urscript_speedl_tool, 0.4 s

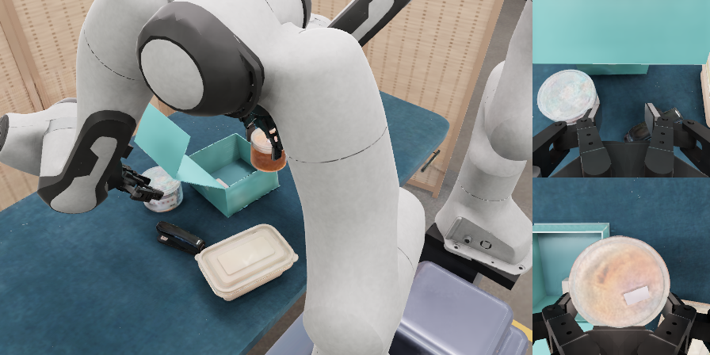R -8 630 823, -2 100 2, 65 3 -76, 79. L -251 669 729, 51 74 44, 65 0 -76, 47. Camera 820, 0 66 75, 100 0 0

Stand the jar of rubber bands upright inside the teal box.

speedl(in_tool([-0.001, -0.172, 0.001, 0.00, 0.00, 0.00]), a=5) # right
rq_move(137) # right
speedl(in_tool([0.000, 0.000, 0.000, 0.00, 0.00, 0.00]), a=5) # left
rq_move(113) # left
